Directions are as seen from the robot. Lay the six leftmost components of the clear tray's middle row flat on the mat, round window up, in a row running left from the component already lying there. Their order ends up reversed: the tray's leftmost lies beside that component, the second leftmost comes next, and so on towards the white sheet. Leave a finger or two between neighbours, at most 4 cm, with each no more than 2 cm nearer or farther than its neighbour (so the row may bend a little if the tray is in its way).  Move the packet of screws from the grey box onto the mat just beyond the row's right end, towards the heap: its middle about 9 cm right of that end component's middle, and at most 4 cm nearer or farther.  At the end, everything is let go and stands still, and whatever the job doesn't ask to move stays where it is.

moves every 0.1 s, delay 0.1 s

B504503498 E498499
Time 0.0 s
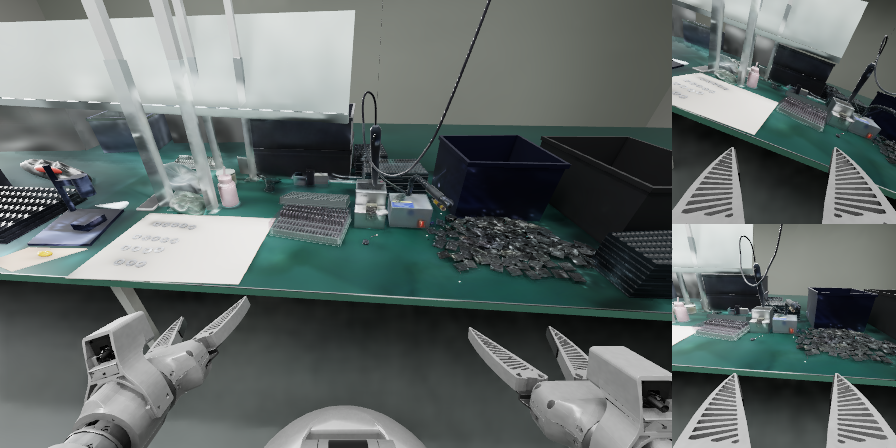C533 R573606320502535594600497499119e548543163 L443608332501536593594469511119e456565169 E500533

B508505495
B512508493
B516510491
B518512491
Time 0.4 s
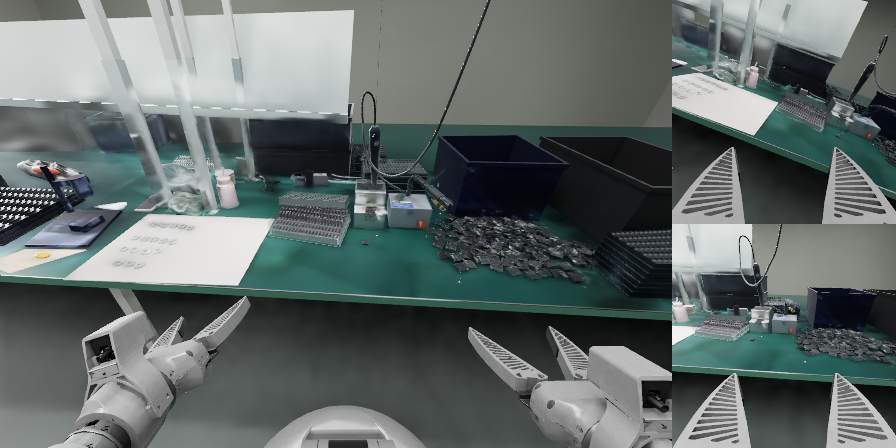C533 R573606320502535594600497499119e547543164 L442608333501536593594469511119e456565170 E500533

B518512491
B518513491
B518513490
B518513490
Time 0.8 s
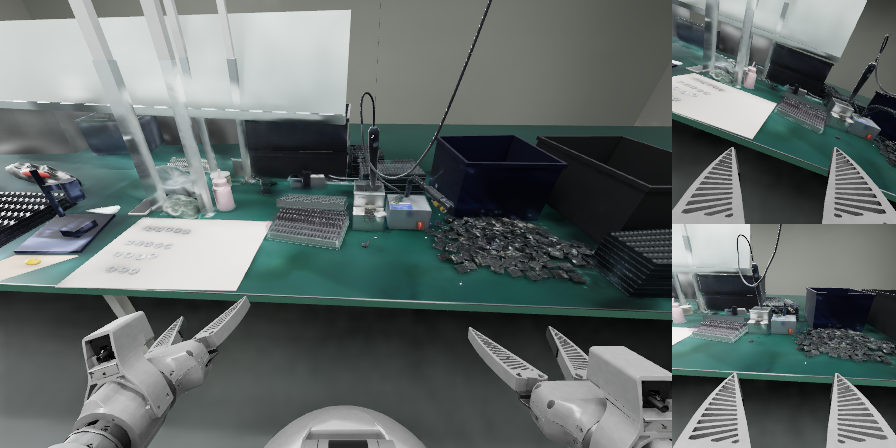C533 R571601320502535594600497499119e546539164 L440603332501536593594469511119e454561170 E500533

B518512490
B519512491
B519512491
B519512491
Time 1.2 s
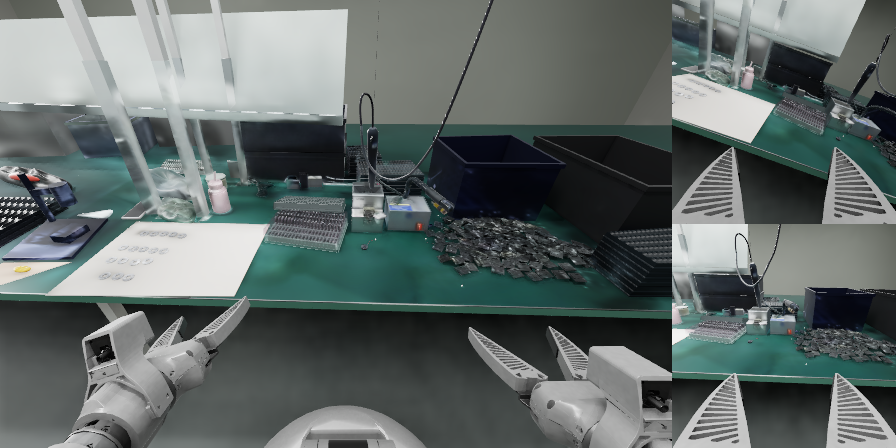C533 R573603320504535594600497497119e544541164 L443605335503536593595469509119e453562172 E500533

B518513491
B518513490
B518513490
B518512490
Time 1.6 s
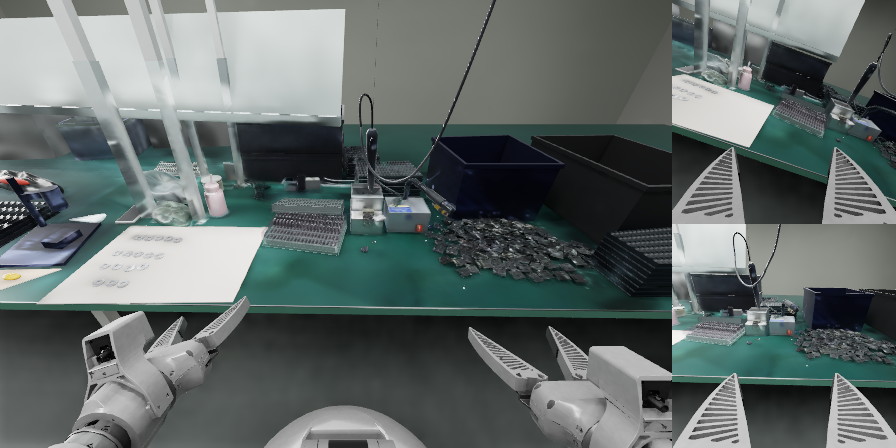C534 R574605321502535594600497498119e548542165 L443607335501536593594469511119e456564172 E500533

B518512491
B518512491
B518512491
B518513490
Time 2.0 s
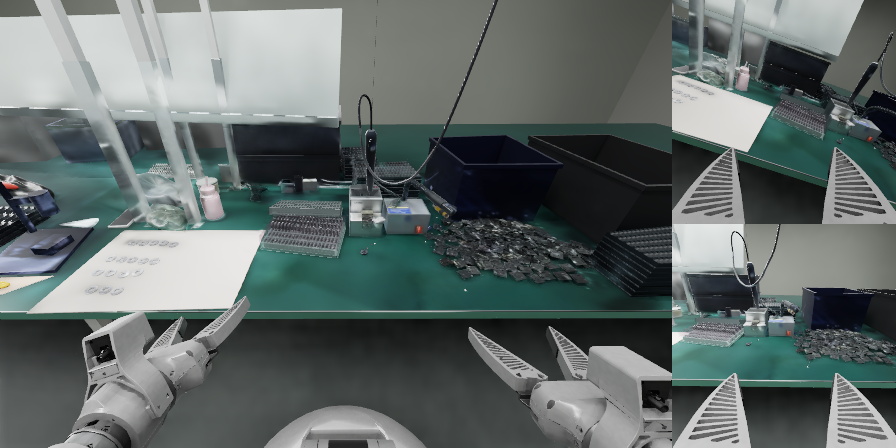C534 R572602322502535594600497498119e546540165 L442604335501536593594469511119e455562172 E500533

B519513490
B519513490
B519513491
B518512491
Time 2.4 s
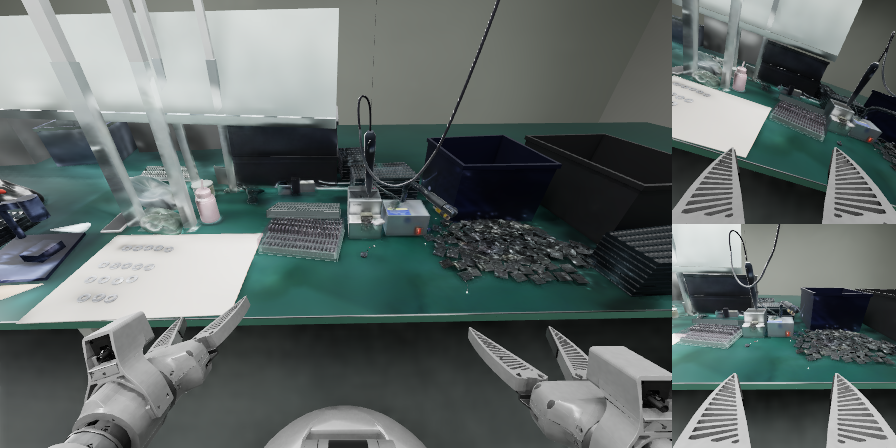C533 R574604318503535594600497498119e547541162 L444606332502536593594469510119e456563168 E500533

B518512491
B518512491
B518512490
B518513490
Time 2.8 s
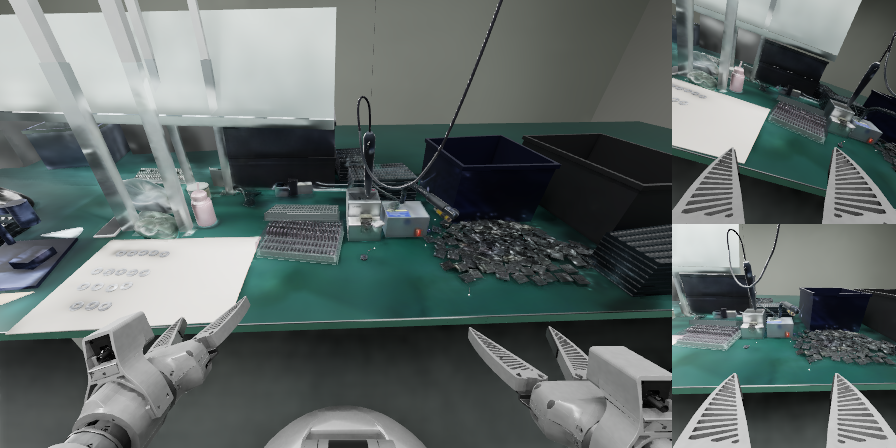C532 R572601323502535594600497499119e547539167 L442603335501536593594469511119e456561173 E500533

B518513490
B518513491
B518513491
B518513491
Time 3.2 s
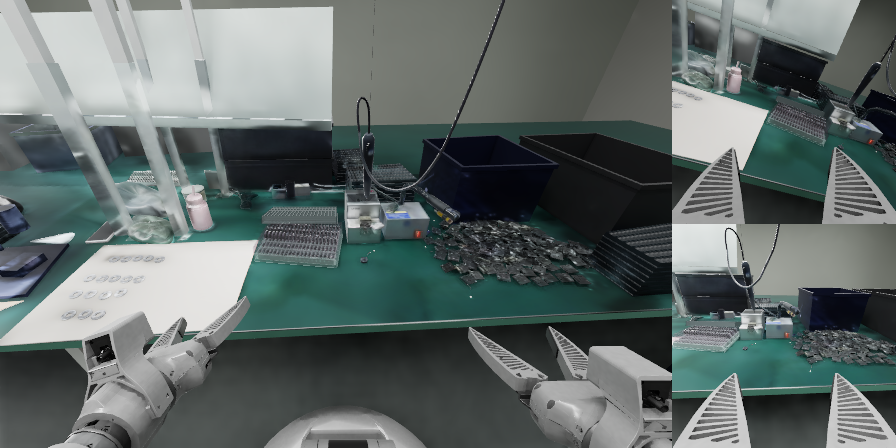C533 R570601324502535594600497499119e545539167 L440604336500536593594469511119e454561173 E500533

B518513491
B518512490
B518512490
B519512490
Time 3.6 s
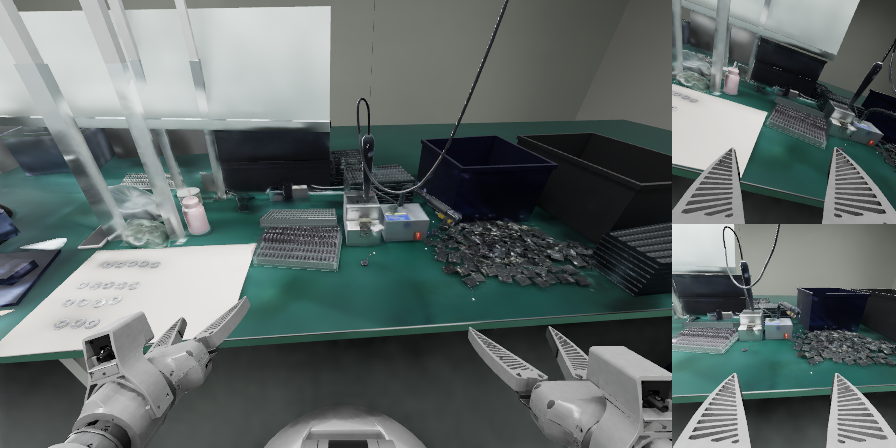C532 R574603324503535594600497498119e547540168 L443605338502536593594469510119e455562175 E500533

B519513491
B519513491
B518513491
B518513491
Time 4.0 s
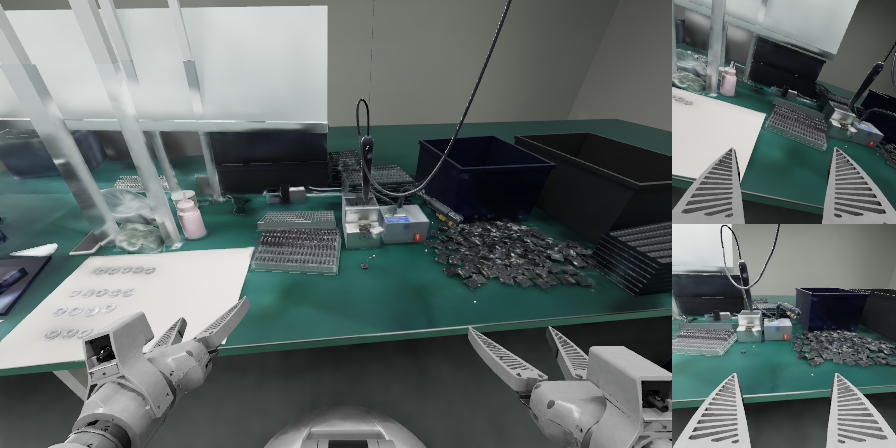C533 R569599321502535594600497499119e543537164 L438601333501536593594469511119e452558170 E500533

B518513491
B518512490
B518512490
B518512490
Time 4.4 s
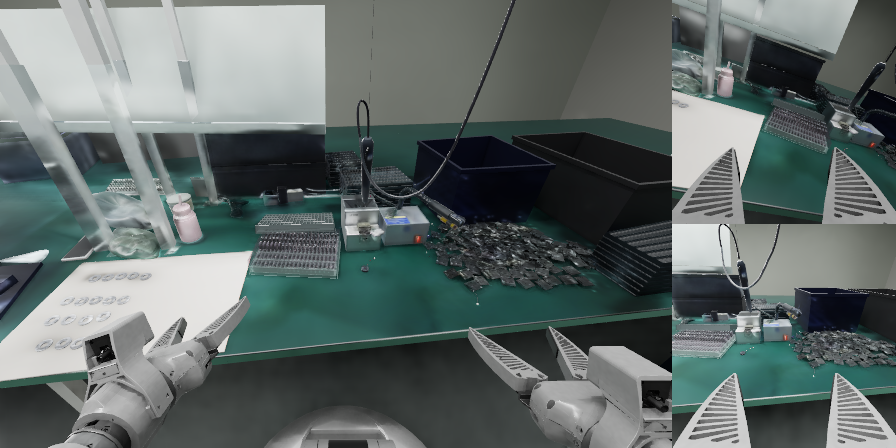C533 R573603320503535594600497498119e546541164 L442605333502536593594469510119e455562170 E500533

B518513491
B518513491
B518513491
B518513490
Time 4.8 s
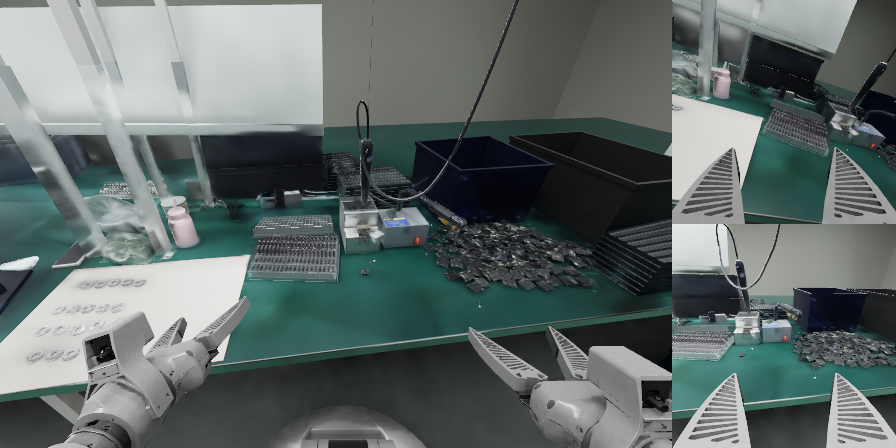C533 R571604324502535594600497498119e545542168 L440606337501536593594469511119e453564174 E500533

B518513491
B518513491
B518513490
B518513490
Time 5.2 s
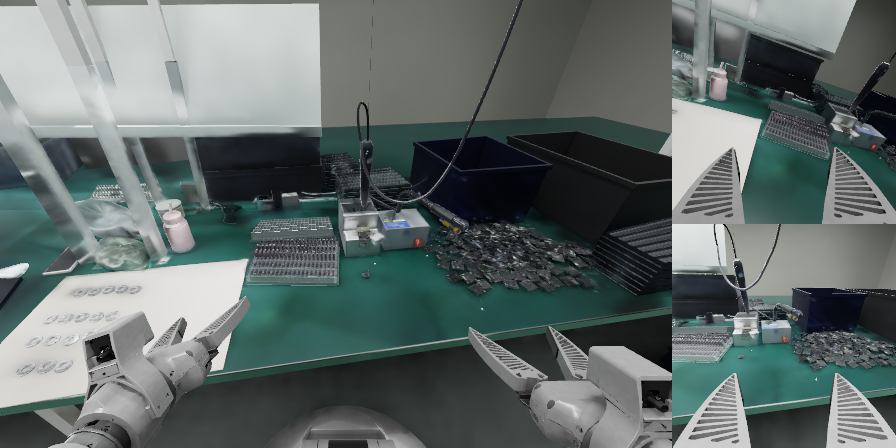C534 R572606317503535594600497498119e544544161 L441608331502536593594469510119e453565168 E500533

B518512490
B518512491
B518512491
B518513491
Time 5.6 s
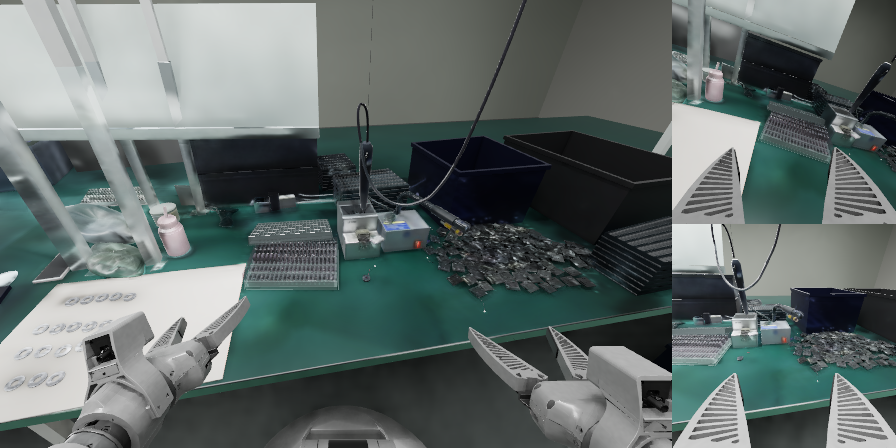C533 R573602326502535594600497499119e547540169 L443604338501536593594469511119e456561175 E500533

B518513491
B518513490
B518513490
B518513490
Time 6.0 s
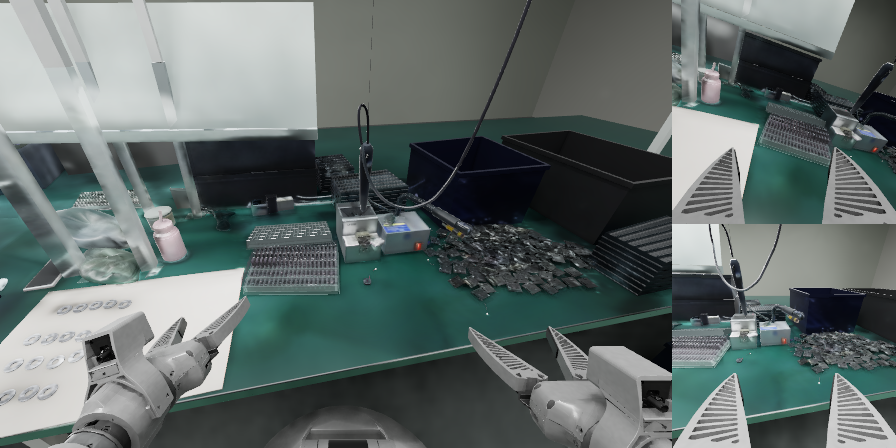C534 R571600324503535594600497498119e544538168 L441603338502536593594469510119e453560175 E500533

B518513491
B518513491
B518513491
B518513491
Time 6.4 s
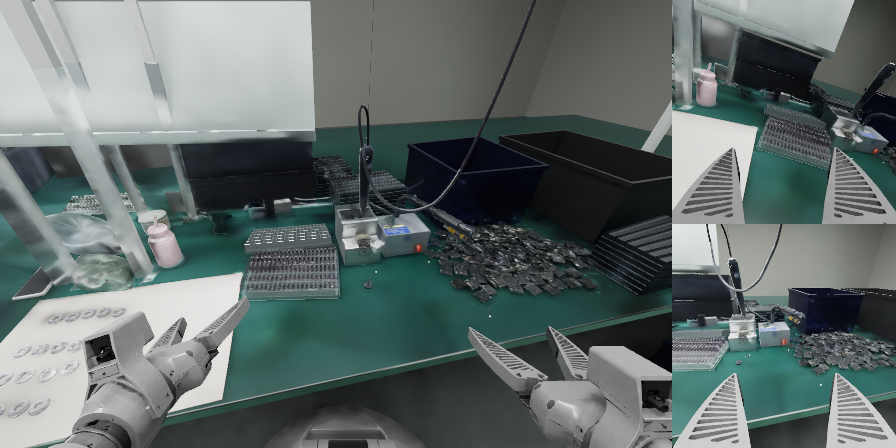C533 R573604324503535594600497498119e547542168 L443606338502536593594469510119e456564174 E500533

B518513491
B518513490
B518513490
B518513490
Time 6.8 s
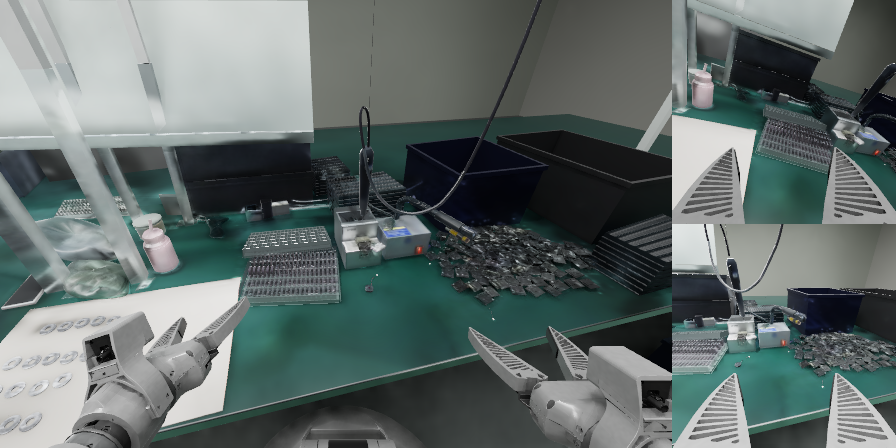C533 R573602323501535594600497499119e549540166 L443604335500536593594469512119e457562172 E500533

B518512490
B518512491
B518512491
B518513491
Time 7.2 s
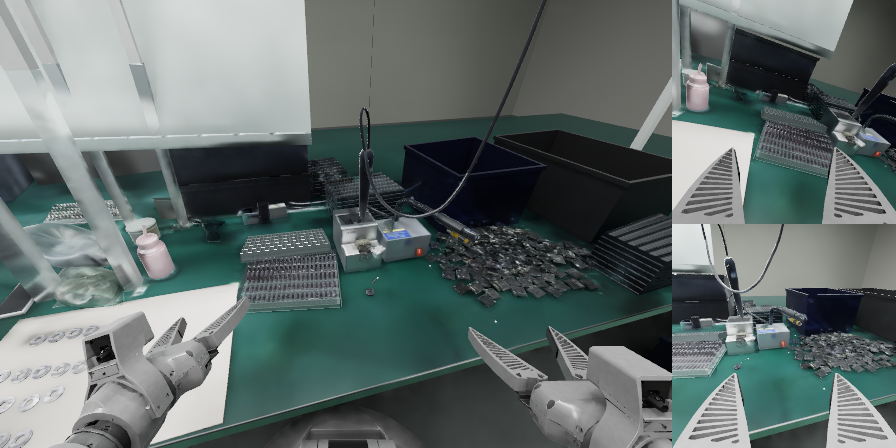C533 R574605321503535594600497498119e547542165 L443607335502536593594469510119e455564172 E500533

B518513491
B518513491
B518513490
B518513490
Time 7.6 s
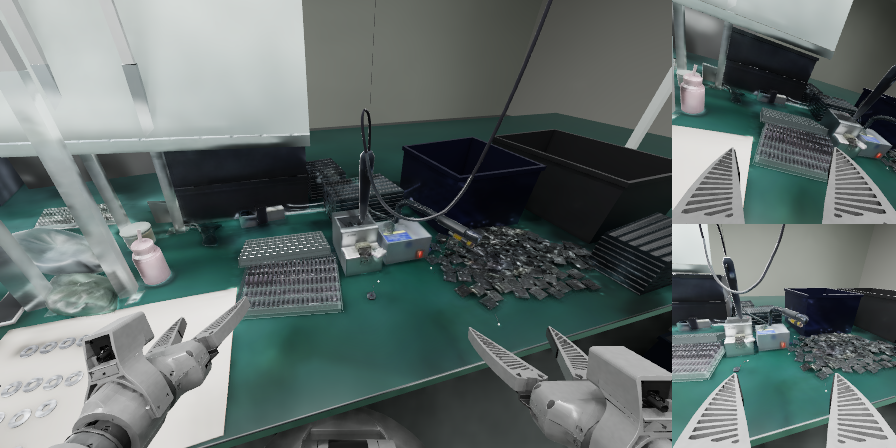C533 R574602322503535594600497498119e547540166 L443605335502536593594469510119e456562172 E500533

B517513490
B517513491
B517513491
B518513491
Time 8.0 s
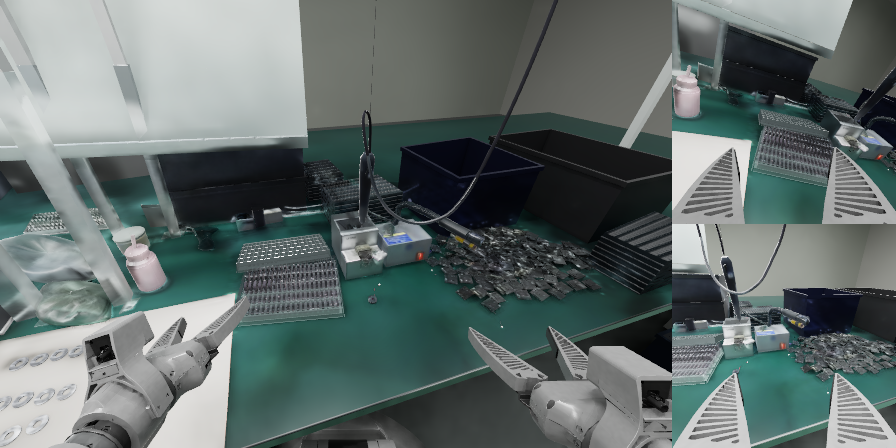C533 R572604320503535594600497498119e545542164 L442607334502536593594469510119e454564171 E500533

B518513491
B518513491
B518513490
B518513490
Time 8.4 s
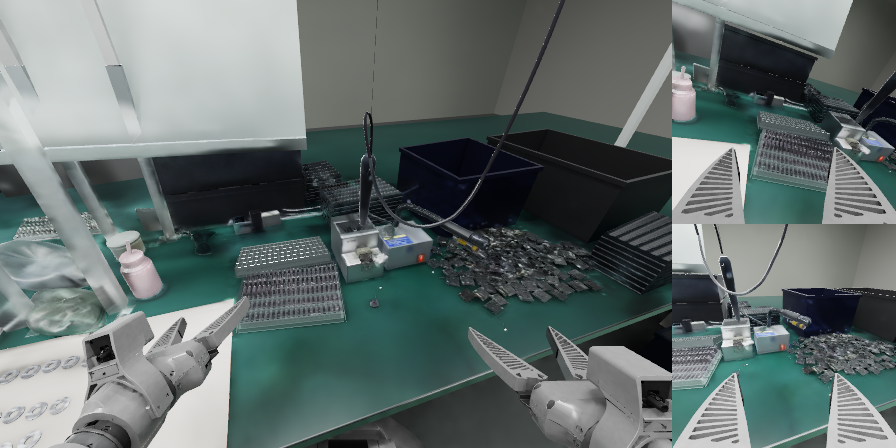C534 R572605319503535594600497497119e544543163 L442608334502536593595469510119e453565171 E500533

B514510493
B509507496
B505505498
hold
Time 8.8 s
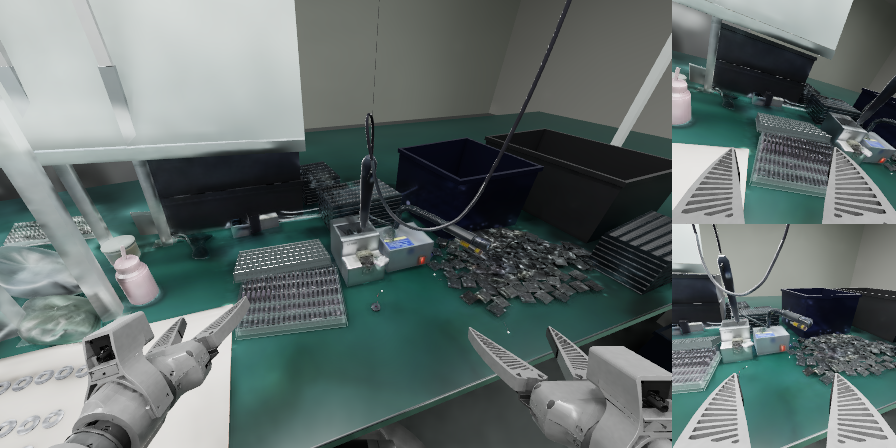C534 R574604322502535594600497499119e548542165 L443607335501536593594469511119e456564172 E500533

hold
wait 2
R498507509501498500500 L500499504
R497513519503497501500 L499499508
R495518531504496501500 L498498512499503503500e471518509
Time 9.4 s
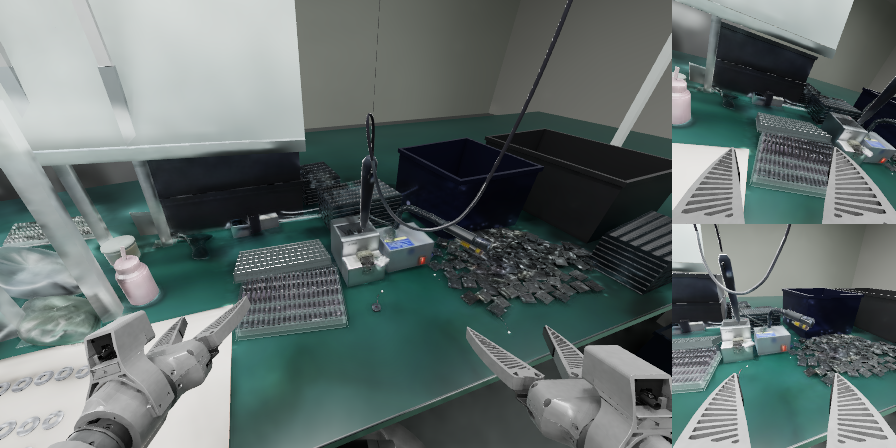C534 R573606324501534594600497500119e549547167 L443607335501536593594469511119e455566173 E500533

R494521538505495501500e520561522 L499496514498506506500e459522513
R493519543505494501500e522561528 L504495518497513512500
R493518545506494501500 L503495520495516516500
R493515546507493501500 L505494524493520519500
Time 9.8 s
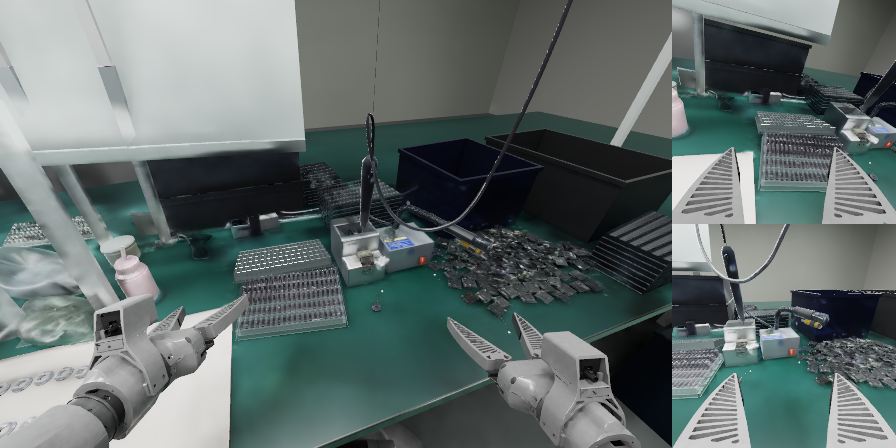C534 R571616338494529595600499507119e556569176 L441608340506542590598481502119e439575181 E500533

R494513546507493501500 L505493526493523521500
R494510547507493501500 L503491530493525524460e406510591
R494509548507493502500 L500494531491525526460e390465593
R494507549507494502500 L494495532491526530460
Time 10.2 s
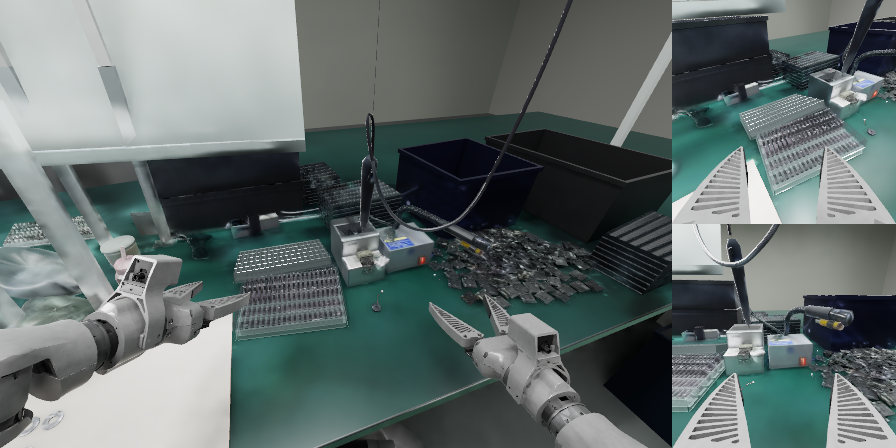C534 R568623356483521596599500517119e562588191 L442608349519557580596508472087e409583209 E500533

R494506549506494501500 L491499533489530534460e411389597
R491505548506494501500 L488499535487533538460e435358601
R491504548506494501500 L489499537486536541468e468331602
R491503549505495501500 L485499539485538544483e491365611
